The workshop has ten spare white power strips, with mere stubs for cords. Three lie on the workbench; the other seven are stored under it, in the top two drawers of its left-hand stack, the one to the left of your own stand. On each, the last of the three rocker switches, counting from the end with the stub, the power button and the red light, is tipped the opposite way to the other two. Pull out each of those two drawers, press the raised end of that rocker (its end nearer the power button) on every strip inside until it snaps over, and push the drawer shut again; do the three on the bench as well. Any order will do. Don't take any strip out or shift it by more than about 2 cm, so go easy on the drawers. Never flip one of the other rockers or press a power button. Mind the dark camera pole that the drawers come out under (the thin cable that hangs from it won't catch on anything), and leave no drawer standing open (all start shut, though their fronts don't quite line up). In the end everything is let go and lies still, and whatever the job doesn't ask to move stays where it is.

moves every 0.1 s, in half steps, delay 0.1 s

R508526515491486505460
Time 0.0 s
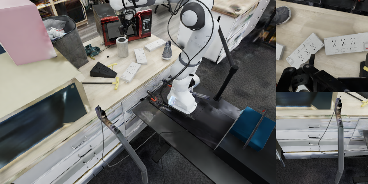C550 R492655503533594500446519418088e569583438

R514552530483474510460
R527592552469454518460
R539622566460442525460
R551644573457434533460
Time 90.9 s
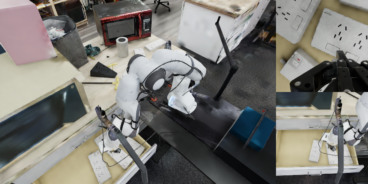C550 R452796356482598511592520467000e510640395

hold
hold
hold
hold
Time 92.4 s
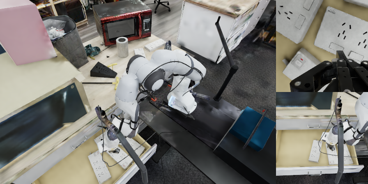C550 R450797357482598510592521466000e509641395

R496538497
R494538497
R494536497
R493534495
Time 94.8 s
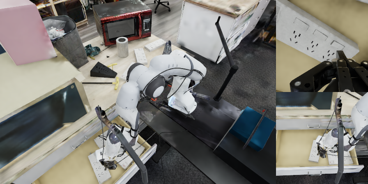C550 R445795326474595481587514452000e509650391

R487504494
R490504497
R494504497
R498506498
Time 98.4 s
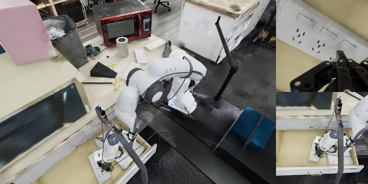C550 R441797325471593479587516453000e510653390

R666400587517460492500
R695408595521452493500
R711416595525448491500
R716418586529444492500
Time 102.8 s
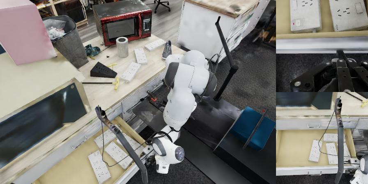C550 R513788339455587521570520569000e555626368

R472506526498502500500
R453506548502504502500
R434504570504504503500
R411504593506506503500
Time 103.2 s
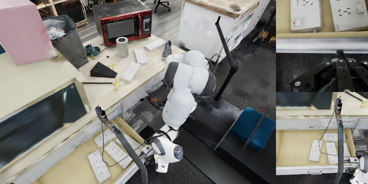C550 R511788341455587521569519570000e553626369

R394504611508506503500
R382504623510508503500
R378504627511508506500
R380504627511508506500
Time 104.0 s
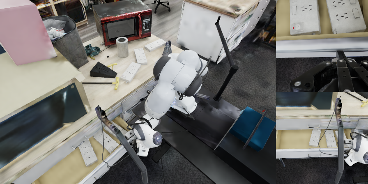C550 R481787373454583531572515568000e540627374

R397514603508502501500
R393516603510502501500
R391518602510502501500e439542518
R391518600508500503500e437542522
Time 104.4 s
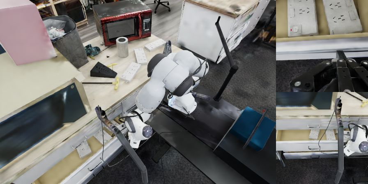C550 R470786385454581535573513567000e533628378

R392518598508500503500
R404518586506500503500
R413518575506502503500
R432518555
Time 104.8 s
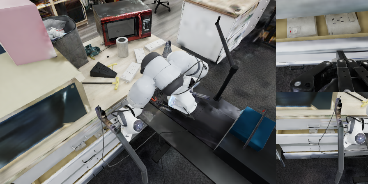C550 R457786399453580539574511566000e526630382

R446518539
R459520523
R466520516
R468518512
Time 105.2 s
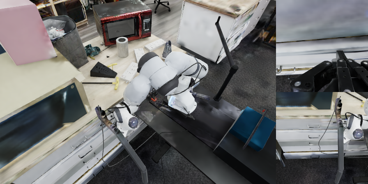C550 R452786404453579540575511566000e523632383

R466518514
R468516512
R470516510
R473516508
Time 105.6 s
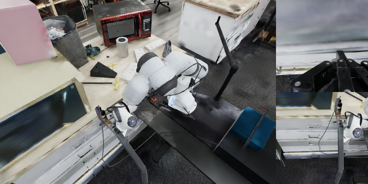C550 R451787405453579540574511566000e522633384

R475514507
R477512509
R478508511
R480504513
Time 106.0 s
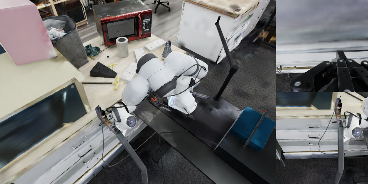C550 R450788404454580538573511567000e521635383

R482500514
R484498516
R484496516
R484496516503502505500
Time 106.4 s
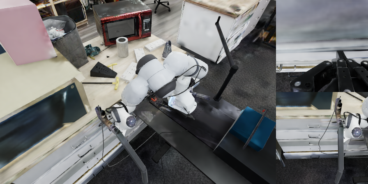C550 R450789404454581537573511567000e522636383

R484496516503502505500
R484496516503502505500
R484494516503502505500
R486494516503502505500
R486494516505502505500
R503486492503502505500
R522478469503500505500
R551468438503500506540
R583456410501500504540
R602454403500500502540e564428487
R611452412500500500540
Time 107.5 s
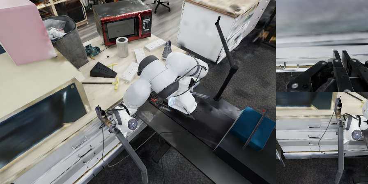C550 R455787394451579537572513568024e526633380

R590458444500500498540
R568466473501502496540
R550472491501502496540
R543478496501504496540
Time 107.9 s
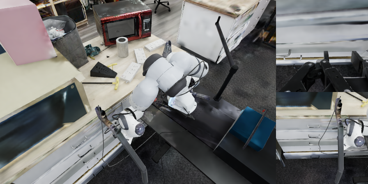C550 R459785390450578537572513569054e530630379

R541482493499502496534
R540482491499502496525
R534482488499502496517
R526484489500502498508
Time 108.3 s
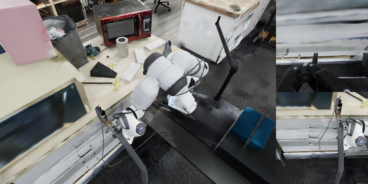C550 R463784390451579538572512568088e531628380

R513488492
R505494497
hold
R495506503
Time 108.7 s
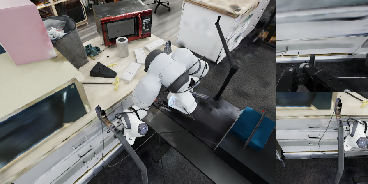C550 R465781389452579538573512568088e532625381

R496506501
R496506501
R496506501
R496506501
R496506501
R496506501
R496506499
R496506499
R494506497
R494504497
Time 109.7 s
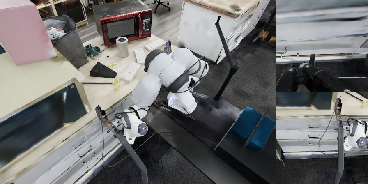C550 R465782389452579538573511568088e531625381

R495504495
R497502495
hold
hold
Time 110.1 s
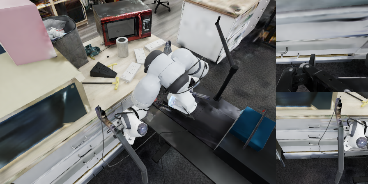C550 R464782389452579538573512568088e531626380

hold
hold
hold
hold
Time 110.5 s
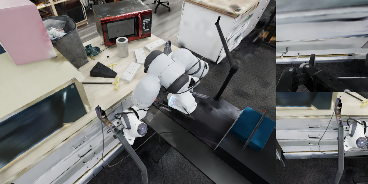C550 R464782389452579538573512568088e531626380

hold
hold
hold
hold
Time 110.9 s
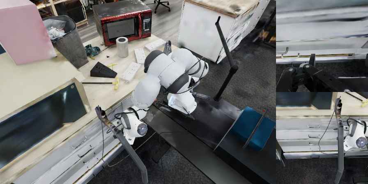C550 R464782389452579538573512568088e531626380

hold
hold
hold
hold
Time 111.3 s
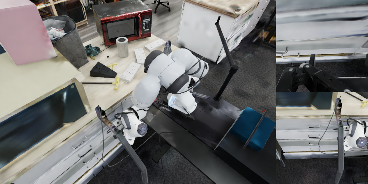C550 R464782389452579538573512568088e531626380

done
